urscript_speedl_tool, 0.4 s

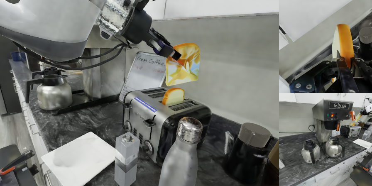R 106 23 412, 86 42 30, 16 34 -93, 11. Camera 387, 3 35 94, 100 -9 0

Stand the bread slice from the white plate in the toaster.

speedl(in_tool([-0.023, 0.031, 0.035, 0.25, -0.18, -0.64]), a=5)
rq_move(255)
